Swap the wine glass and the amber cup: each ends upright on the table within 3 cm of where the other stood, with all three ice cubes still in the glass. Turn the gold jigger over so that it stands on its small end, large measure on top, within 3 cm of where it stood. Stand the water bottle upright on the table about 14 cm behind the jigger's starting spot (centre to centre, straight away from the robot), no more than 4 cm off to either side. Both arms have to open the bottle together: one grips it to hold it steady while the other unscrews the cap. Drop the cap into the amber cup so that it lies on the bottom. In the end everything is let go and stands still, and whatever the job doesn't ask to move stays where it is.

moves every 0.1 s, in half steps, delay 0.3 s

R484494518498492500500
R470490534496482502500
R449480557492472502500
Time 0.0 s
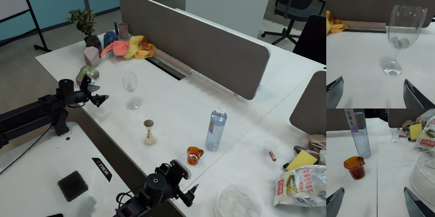C544 R521686356571530564566504425088 L424683469577525559561497421088

R437472571492464502500
R423470589492456502470
R417470597492454502470
R411478603492452502482
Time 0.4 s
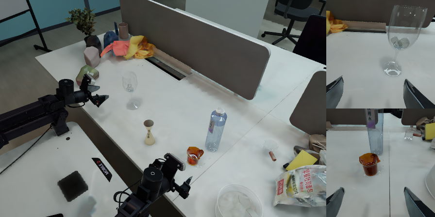C544 R511685366556536574580501439088 L424683469577525559561497421088

R411482605492452502500
R419488597494454502500
R425490587496456502500
R441494565498466502500
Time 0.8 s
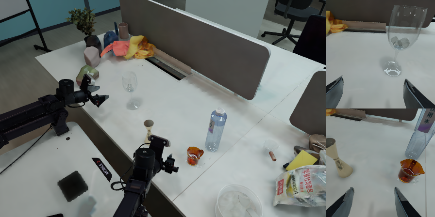C544 R494684384530546584594499467058 L424683469577525559561497421088

R453494551500474502500
R476492530502486500500
R492490514504494500500
R498488504
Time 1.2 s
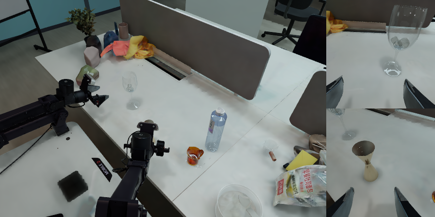C544 R482685397509551586599500489058 L424683469577525559561497421088

R500490504
R500492504
R500492504
R500494502
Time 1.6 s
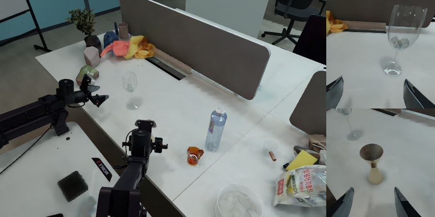C544 R481684398507550586600501492058 L424683469577525559561497421088

R500496502
hold
hold
hold
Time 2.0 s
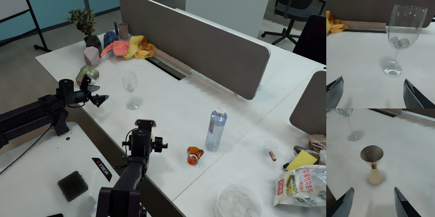C544 R481684398507549587600501492058 L424683469577525559561497421088

hold
R500512524
R499524548
R499536570
R499536584
R499528570
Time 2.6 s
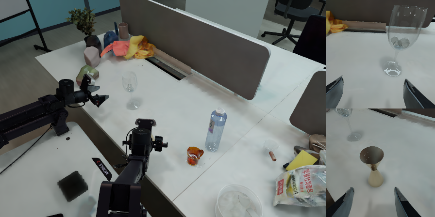C544 R481687402507551586600500492058 L424683469577525559561497421088

R499516552
R500506526504502500460
R500504512502502500460
R500502502500502500460
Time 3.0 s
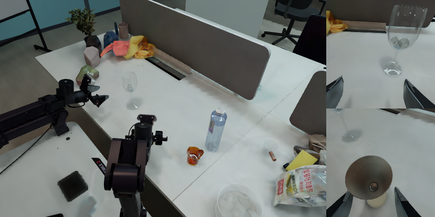C544 R481693415506550586600500493058 L424683469577525559561497421088

R500502500498500500474
R500502498498500500479
R500502498498500500479
R500478498500506510479
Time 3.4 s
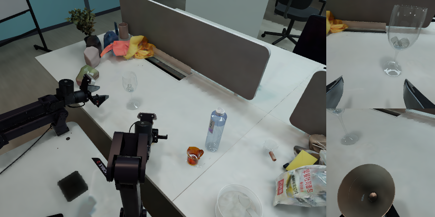C544 R481693417507549587600500492021 L424683469577525559561497421088

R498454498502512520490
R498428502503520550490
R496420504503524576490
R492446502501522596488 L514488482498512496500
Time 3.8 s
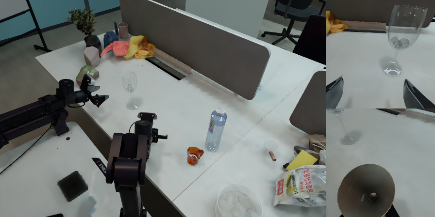C544 R481690417507550587599505490021 L424683469577525559561497421088

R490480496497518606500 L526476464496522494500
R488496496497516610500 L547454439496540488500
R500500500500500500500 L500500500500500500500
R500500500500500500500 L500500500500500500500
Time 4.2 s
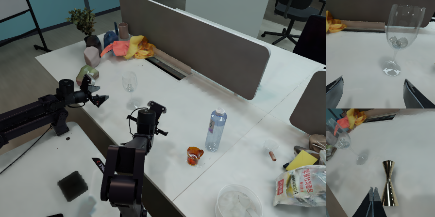C544 R481677418495547588581554476000 L426682466580525554557495418088

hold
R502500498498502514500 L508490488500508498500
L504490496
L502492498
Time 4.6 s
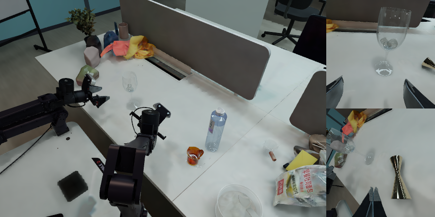C544 R481677418490546588571566474000 L428681464583525550553494415088

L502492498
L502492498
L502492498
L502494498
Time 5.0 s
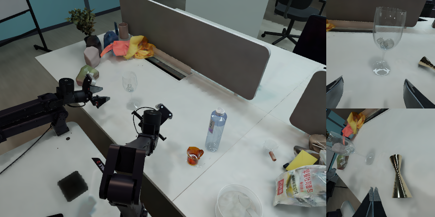C544 R480677418490546588570566473000 L428681464583525549552493415088

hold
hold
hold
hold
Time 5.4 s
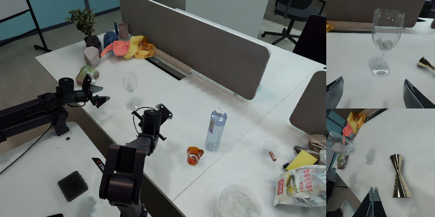C544 R480677418489547588570567473000 L429680463584525548551493414088

hold
R512504478498504492540 L514500490508508514462
R526506456494508484540 L528500480516518526462
R549514425486514472540 L548502467527532546475
R565520405482518462540 L558504459535542560494
R575532395478520456533 L567504455543548566500
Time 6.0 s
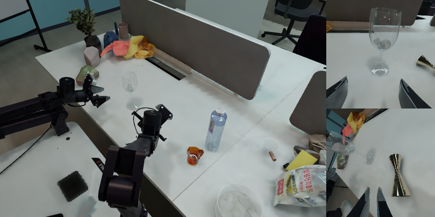C544 R482677415492547588571564472029 L431680461585529544547500411056

R581538395477520454519 L565508455545550569500
R587546399477520454505 L561514455545554571500
R591548403477520454500 L559516455545556571500
R589552415476520456500 L557518453545560571500
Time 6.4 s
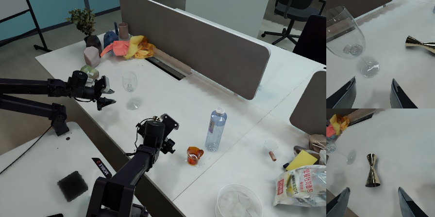C544 R495680397516555582580542457075 L443680453579554529511533406051

R587550423478518458500 L553520453545560569500
R569538443484512466500 L549522455545564567500
R552524461490508472500 L546522459545566567500
R528508482494504482500 L542522460543568564500
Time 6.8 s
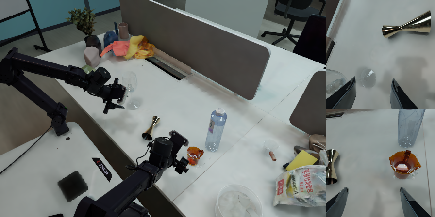C544 R512690380540558571580514442075 L456681444561577520460552424051

R512502494498500492500 L538522462541570564500
L536522462541572564500
L534520464539574562500
L530518466537572560500
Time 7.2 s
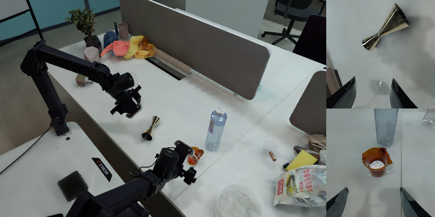C544 R519692375549556566579503439075 L469682436538590521417543465051

L528516470537570560500
L518514478531556550500
L506512484524542540500
L494504496514524526500
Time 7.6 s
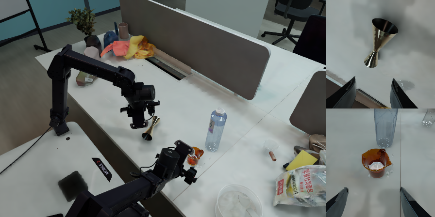C544 R519692375550556567579503439075 L480684429518594531402515513051

L486502504508510516500
L482502508504502510500
L484502506504500506500
L486502506502500506500
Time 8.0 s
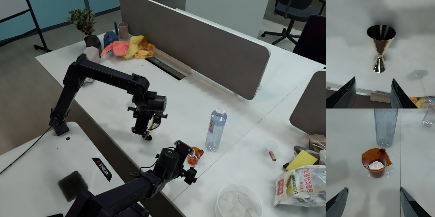C544 R519692375550556567579502439075 L483685427510593536405498531051

L486502506502500506500
L488500504
L492500502
L496498502
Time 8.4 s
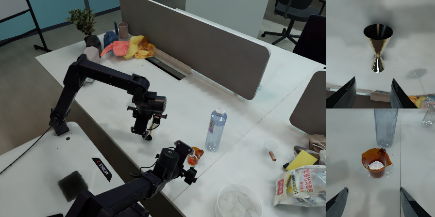C544 R519692375550556567579502439075 L483686427509592537405497531051

hold
hold
hold
L506524510
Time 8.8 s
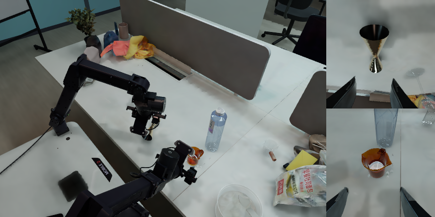C544 R519692375550556567579502439075 L482686427508592538405495531051

L510550518
L518576528
L524590532
L522578524
L518560516
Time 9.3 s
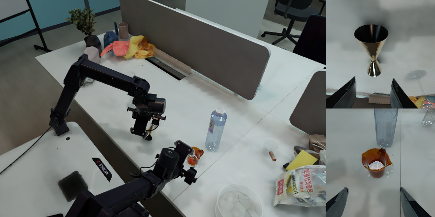C544 R519692375550556567579502439075 L482693431507592538405495531051

L514530506498502498460
L508518502498500500460
L504510498498500500463
L502510496498500500482
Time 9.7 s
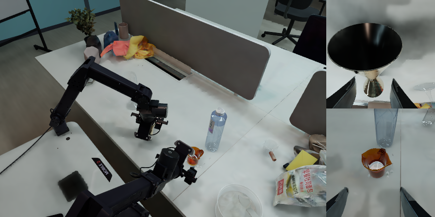C544 R519692375550556567579502439075 L484704435508592538405495531038

L502510496498500500482
L502510496498500500482
L502484496
L502458496498498498490
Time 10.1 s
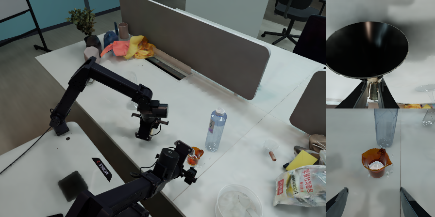C544 R519692375550556567579502439075 L485704435508592538405495531019

L498442488484480482490
L496434484472462468490
L498448480462450456490
L502468478461444452490
L504480476457444452490
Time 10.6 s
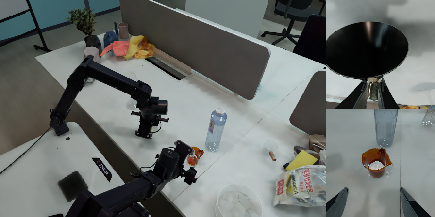C544 R519692375550556567579502439075 L484697433512594531403505522019

L508478474455444451490
L512476474451444451490
L512478474449446451490
L512478474447448453490
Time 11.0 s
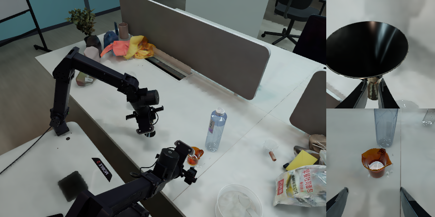C544 R519692375550556567579502439075 L482695429530594515407532484019

L514476474445448453490
L514476474441450453490
L514476474439452453490
L516476472434456455490
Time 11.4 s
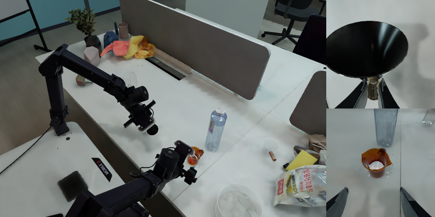C544 R519692375550556567579502439075 L481695424551586501429543445019

L516474472432458455490
L516474472432460455490
L516472472430462455490
L516470476440470459490
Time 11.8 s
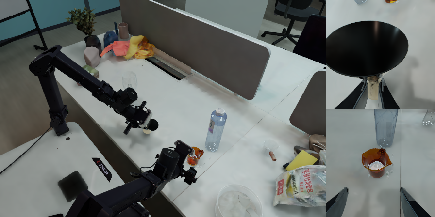C544 R519692375550556567579502439075 L481696419571570490458530414019

L516470482450476465490
L514474490470486478490
L512476496486492486490
L510478500496496490490
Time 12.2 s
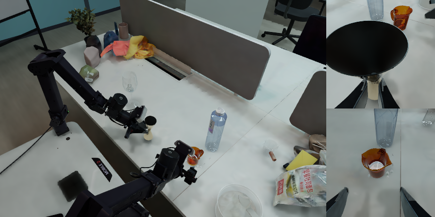C544 R519692375550556567579502439075 L482695414585550485481503402019

L506484500498498492490
L506486500498498494490
L506486500498498494490
L506488500
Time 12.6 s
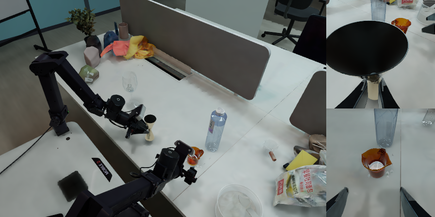C544 R519692375550556567579502439075 L482694414588546485484499401019

L504490500
L504494500
L502496500
L502496500
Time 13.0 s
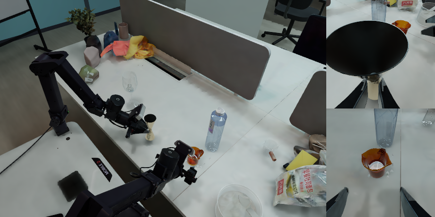C544 R519692375550556567579502439075 L483693414589544485484498401019

hold
hold
hold
hold
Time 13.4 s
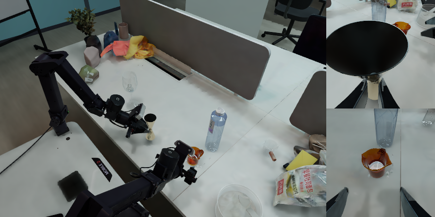C544 R519692375550556567579502439075 L483692414589543485484498401019

L496518500
L492538498
L492544500
L492534500
L498514500500500498540
L498508500500500500540
L498508500500500502534
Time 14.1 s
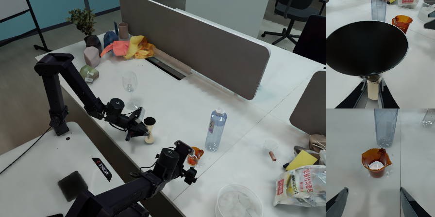C544 R519692375550556567579502439075 L482698414589543485484498401019

L496512500500500504514
L472500504
L448488507
L422468527502494504500
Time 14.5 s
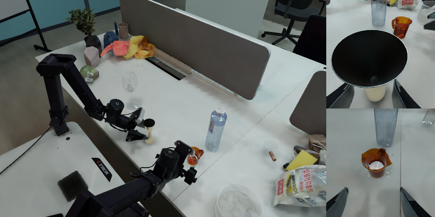C544 R519692375550556567579502439075 L483698414589542485484498401058

L405456545502486506500
L411448575502472508529
L421450595500464510529
L423456609500458512517
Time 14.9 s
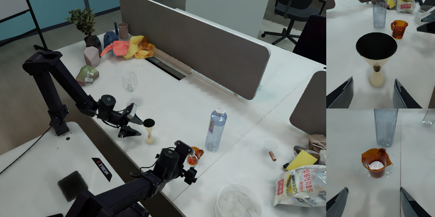C544 R519692375550556567579502439075 L471688417591539488487498401058

L421458609500458512500
L423458609500458512500
L423462609498458512500
L425470603498460512500
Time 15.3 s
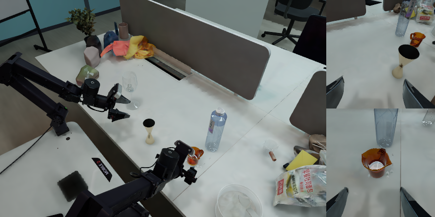C544 R519692375550556567579502439075 L458674437592539511513498401087

L429474597498464510500
L445484571496476508500
L459490550496484508500
L480502520498494506500
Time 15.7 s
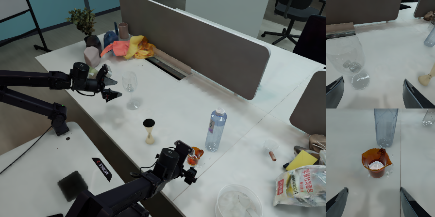C544 R519692375550556567579502439075 L444664458584540537541498409087

L492510504498500506500
L498512498498502506500
L500514498498502506500
L500512498
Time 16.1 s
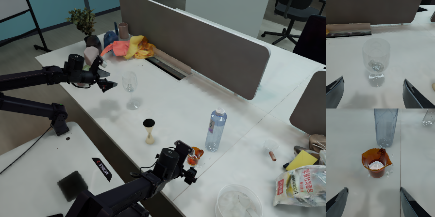C544 R519692375550556567579502439075 L440661465581540543548498412087

L500510498
L498508498
L498506498
L500504498
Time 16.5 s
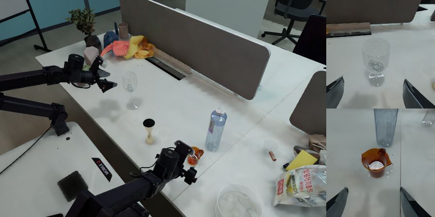C544 R519692375550556567579502439075 L440661465580541543548498412087

hold
hold
R514516520 L516510510
R530530540498500498500 L532520520
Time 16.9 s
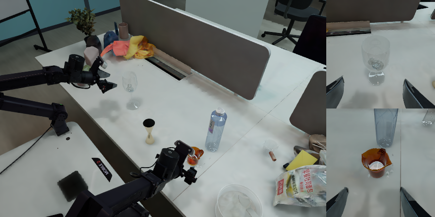C544 R519692375550556567579502439075 L439662465580542543548498412087

R545536561 L554530531
R557530577506500492500 L568534539
R551520565506500492500 L568528539502500496500
R539510548506502492500 L564522537
R522500528504502494460 L548512529
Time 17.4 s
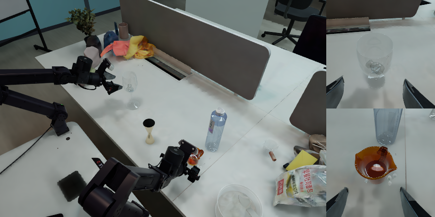C544 R525702384548559565579501439075 L448669469579546542548498412087

R512498512502502496460 L538502522
R504496504502500498460 L522494514502500496460
R502496504502500498460 L512494508502500498460
R502496502502500498460 L506492502502502498460
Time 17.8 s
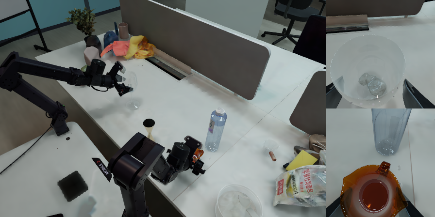C544 R530704389551556565579500439050 L457675475579546542548498412087

R502496502502500498460 L504492502502500498460
R496472510 L500470504502500498460
R492450516 L498448506
R480424538500496500490 L480426524502492496490
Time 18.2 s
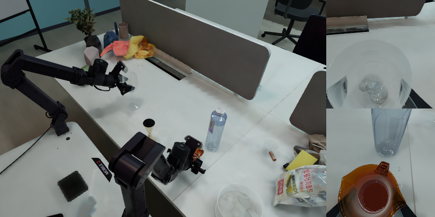C544 R530704390551556566579500439050 L458675475579546541547498412077

R467416552498494502490 L466412540504484494490
R445430581498488504490 L439430561504474496490
R433450599496484504490 L425448573502468496490
R425462611496482504490 L421462575502466498490
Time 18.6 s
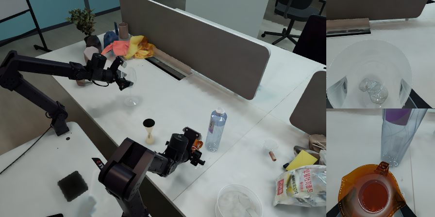C544 R527691397549554568581499442050 L455666479577546545551498414077

R427462611498482502490 L429462567502468496490
R425464613500480500490 L447464551504476496490
R419470611498480500490 L462468542504482496490
R411482609498480500490 L482476522504490496490
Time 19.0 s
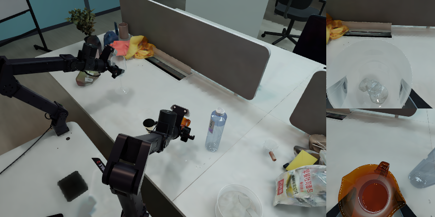C544 R513682418539555574588499453050 L440660493565547560568499427077

R405490605498478502490 L496480510504496494490
R399504599498478502490 L502482504504500494490
R393510595500478502490 L504482502504500494490
R387520589500478500490 L504482502504500496490
